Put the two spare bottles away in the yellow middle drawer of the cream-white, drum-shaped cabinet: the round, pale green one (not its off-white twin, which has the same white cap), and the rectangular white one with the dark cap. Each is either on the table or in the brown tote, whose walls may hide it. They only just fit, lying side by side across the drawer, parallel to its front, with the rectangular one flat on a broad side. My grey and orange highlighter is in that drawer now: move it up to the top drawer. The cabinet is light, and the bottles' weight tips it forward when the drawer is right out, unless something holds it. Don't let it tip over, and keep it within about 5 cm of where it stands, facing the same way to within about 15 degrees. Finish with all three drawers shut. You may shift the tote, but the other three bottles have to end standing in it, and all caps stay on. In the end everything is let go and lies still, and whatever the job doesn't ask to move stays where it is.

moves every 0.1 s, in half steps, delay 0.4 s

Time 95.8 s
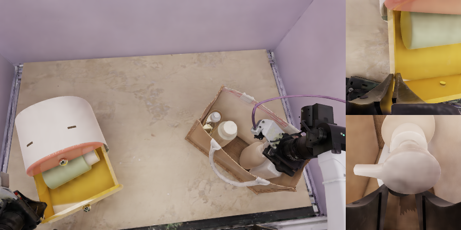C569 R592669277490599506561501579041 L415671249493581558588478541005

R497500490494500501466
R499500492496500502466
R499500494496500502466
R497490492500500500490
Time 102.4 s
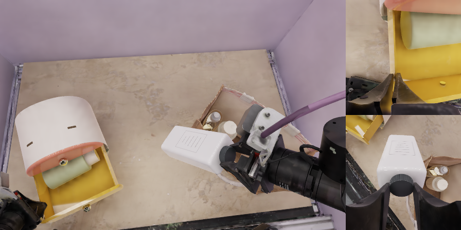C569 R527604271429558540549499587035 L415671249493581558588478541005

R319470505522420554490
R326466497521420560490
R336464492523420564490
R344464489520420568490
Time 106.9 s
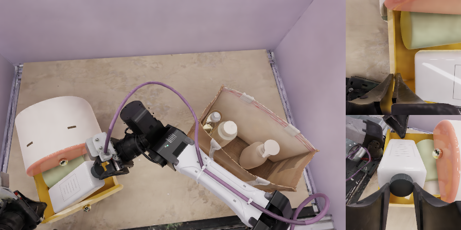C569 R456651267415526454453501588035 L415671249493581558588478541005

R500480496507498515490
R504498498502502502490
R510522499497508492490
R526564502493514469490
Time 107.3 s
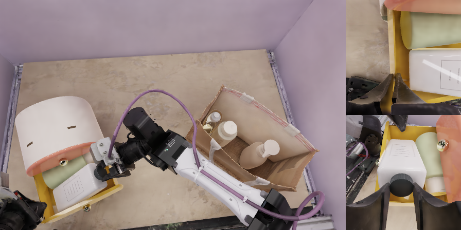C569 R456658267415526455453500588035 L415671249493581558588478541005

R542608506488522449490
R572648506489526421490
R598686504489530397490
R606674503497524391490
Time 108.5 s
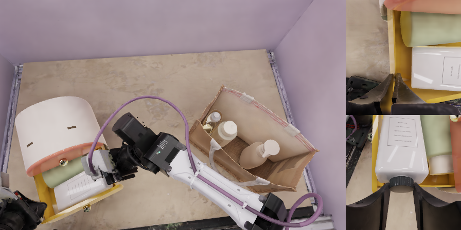C569 R460666268425556466457496590035 L415671248494581558588478541005

R544534508494506475490
R522504506493502491490
R504476502493498507490
R502478502493498507490
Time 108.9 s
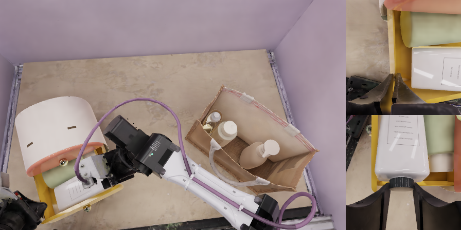C569 R461666268430565469454493589035 L415671248494581558588478541005

R504484502494498505490
R504486502496500504490
R504486502496500504490
R504486502496500504490
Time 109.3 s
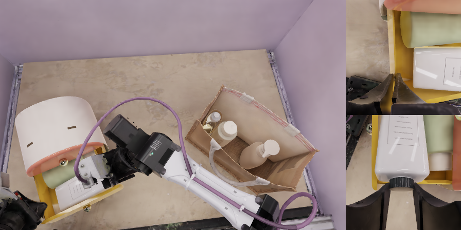C569 R461665268431565470454492588035 L415671248494581558588478541005

R504486502496500504490
R504486500
R504488500
R504490500
R504494500
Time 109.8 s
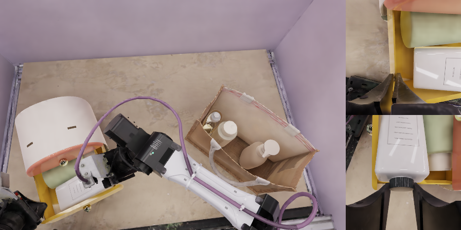C569 R461665268430565469454492588035 L415671248494581558588478541005

R502496498
hold
hold
R504528480486498495490 L506498502502502496495
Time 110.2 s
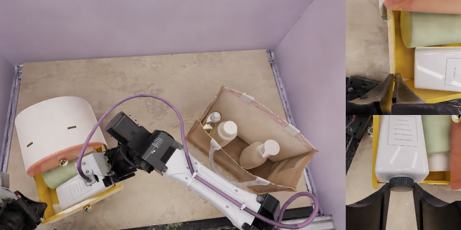C569 R461664268429563468454493588035 L415671248494581558588478541005

R507558460475496492490 L514498505503504492495
R499566460470496497490 L514498505503504492495
R492570457470498503490 L514498505503504492495
R484566456473498506490 L512498505503504492495
R476566456477500506490 L512498505503504492495
R468570453478498504490 L512498505503504492495
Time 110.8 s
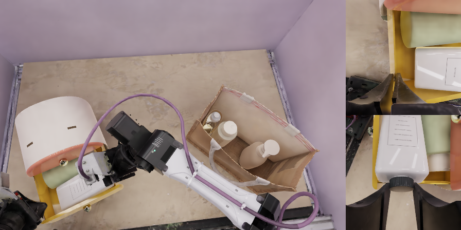C569 R461664268429562466454494588035 L415671248494581558588478541005

R462572451480496502490 L514498505503504492495
R503614462487504467490 L510498501502500496495
R544654474494512431490 L504500498500498498496
R553654472503510420490 L506500497
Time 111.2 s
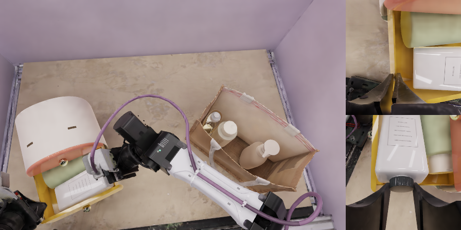C569 R461666268423553465456497590035 L415671249493581558589478541005

R558652473508506410490 L506500497
R564650473510504405490 L506500497
R568646474512502403490 L506500497
R572644474514502401490 L506500497
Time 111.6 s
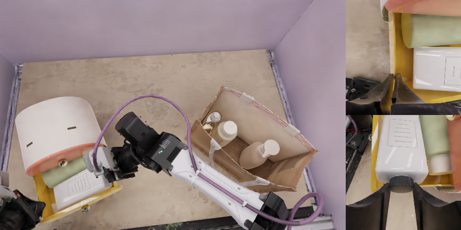C569 R460666268422552466459499591035 L414671249493581558589479541005

R574642476516500401490 L506500497
R554626478515500417490 L506500499
R534610483514500433490 L506500499
R513592485508500456490 L506500499
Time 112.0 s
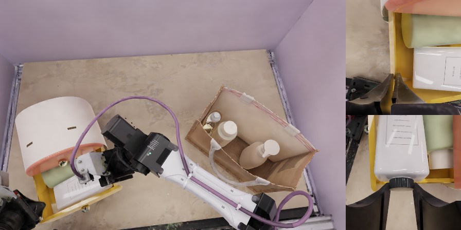C569 R460666268432568472459498591035 L414671249493581558589479541005

R493574487504498474490 L506500501
R473554490503496492490 L504500500
R454534492504494504490 L504500500
R456536492504494504490 L504500500
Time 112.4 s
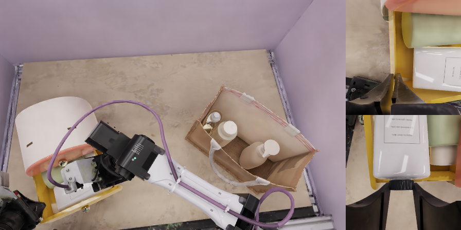C569 R461667268444580478458496591036 L414671249492581557589479541005

R457536490504494504490 L504500500
R457538490504494502490 L504500500
R457536490504494502490 L506500501
R456536492504496502490 L506500501
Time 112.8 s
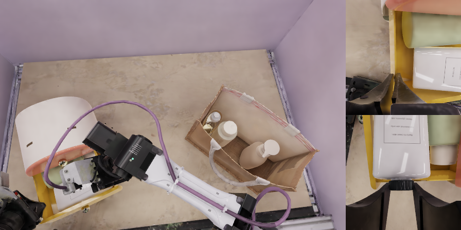C569 R461667268445581479458496591035 L415671249492581557589480541005

R457536490504496502490 L506500501
R457538490504496504490 L504500500
R456538492504496504490 L504500500
R491536487499498492490 L504500500
R525536484494500479490 L506500501
R525530484494498479490 L506500501
R523524484494498479490 L506500501
R516528481494500481490
R510536479494500481490
R502546476492500481490
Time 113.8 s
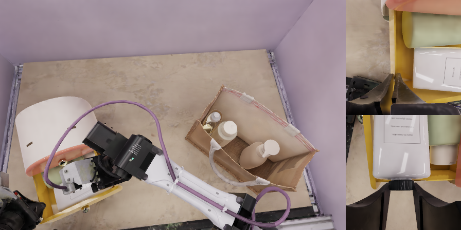C569 R461666268446581479458496591035 L415671249492581558588479542005

R496548476491500483490
R494554473491500483490
R492562473493500483490
R486558475495500488490
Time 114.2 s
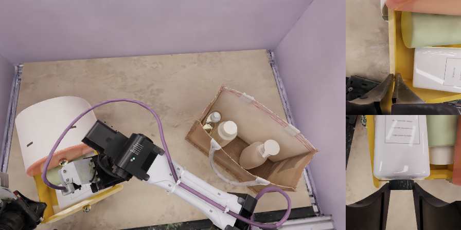C569 R461664268445581479458495590035 L415671249493581558588478542005

R482554474495500492490
R480546476497498494490
R478538478496498496490
R479528482500498498490
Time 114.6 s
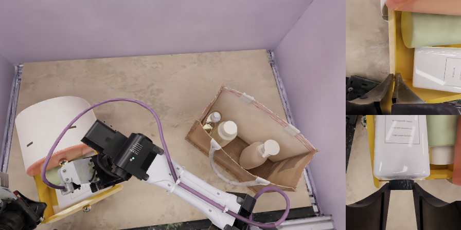C569 R461664268445581479458496591035 L415671249493581558588478542005

R479522484500498500490
R481522484
R481524484
R483524487
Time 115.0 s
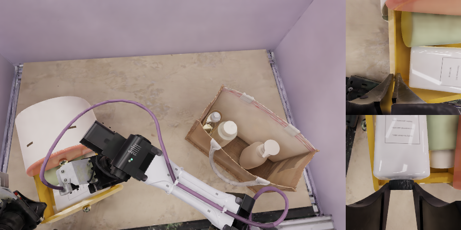C569 R459664267444580478458496591035 L415671249493581558588478542005

R483524487
R483524487
R483524487
R485524487
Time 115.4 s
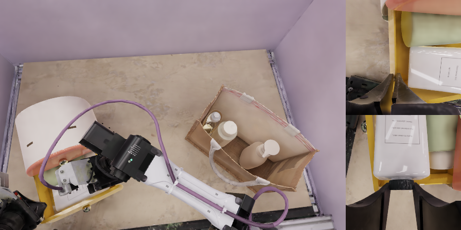C569 R459664267444580478458496591035 L415671249493581558588478542005

R491524491
R499522494
R504520498499500494490
R508518499499500494490
R508516499499500494490
R508514499499500494490
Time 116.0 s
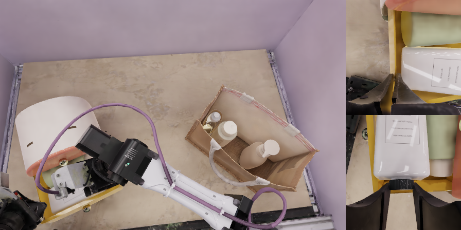C569 R456665265442579478457494590035 L415671249493581558588478542005

R510512499499500494490
R510512499499502494490
R510510499499502494490
R508510499
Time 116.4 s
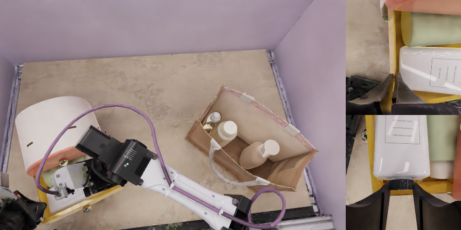C569 R456665265442578478457494590035 L415671249493581558588478542005

R508506501
R508506499
R508506499
R508506501
R508506499
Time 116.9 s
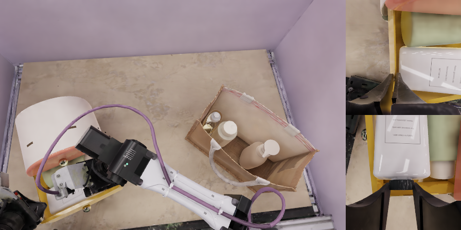C569 R456666265442579478457494590035 L415671249493581558588478542005

R508506501
R508506501
R508504499
R481500490501490514490 L506500502502502496495
R455494482501480532490 L514498503503504492495
R457496484506476543490 L514498503503504492495
R461478487510474551490 L514498503503504492496
R459454487510476553490 L512498505505502492495
R453452486506476551490 L509494509506500495495
R494492505509488515490 L501494510506500499495
R534532521516500481490 L493494509506498502495
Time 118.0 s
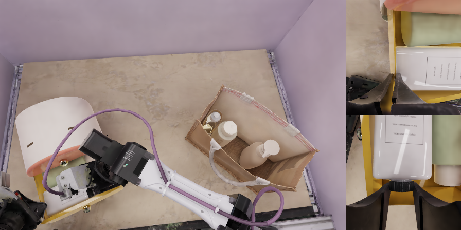C569 R455672264441577476456494590035 L416671248494582557588478541005

R534534521523502468490 L491494509506496502495
R535536519528504458490 L493494509506496502496
R523528516527504460490 L493494509506498502496
R515524515525504466490 L493494509506498502495
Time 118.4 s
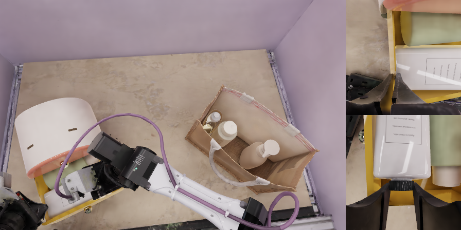C569 R455672264435572476455489589035 L416671247495583556589478541005

R509516511516502479490 L491494509506496502496
R501506508511500491490 L493494509506498502495
R494496505506498501490 L493494509506498502495
R486488503504496504490 L493494509506498502496
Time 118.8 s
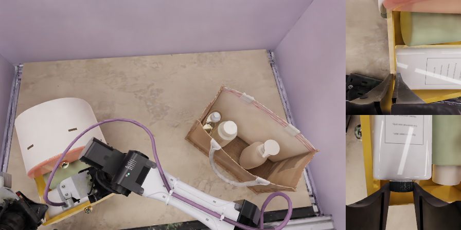C569 R456673264443581484455486588035 L416671247495583556589478541005

R486488503504496504490 L493494509506498502495
R486490503504496504490 L493494509506498502495
R486490503506496504490 L493494509506498502495
R486490503505496506490 L493494507506498502496
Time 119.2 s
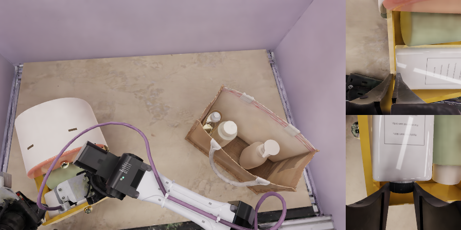C569 R456673264447584487455485588035 L416671247495583556589478541005

R486490503505496506490 L493494507506498502495
R486490503506496504490 L495496508506500502495
R488490503504496504490 L495496508
R488490503504498504490 L495496508
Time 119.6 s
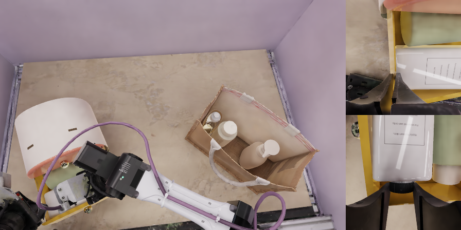C569 R456673264447584487455485588035 L416671247495583556588477541005

R488490503503498506490 L495496508
R490492501503498506490 L498498504
R490494501 L498498504
R492494499
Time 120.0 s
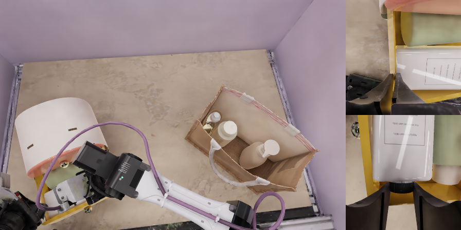C569 R456673264447584487454485588035 L416671248495582557588477542005

R492494499
R492494499
R494496498
R496496498
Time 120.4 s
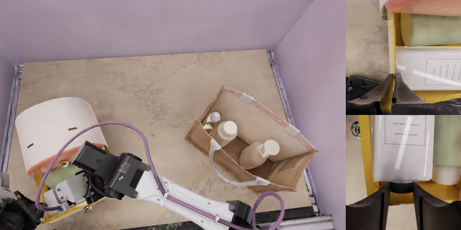C569 R455673264447584488454484587035 L415671248494582557588477541005

R496496498
R496496498 L502502496
R496496498 L502502496
R496496498 L502502496
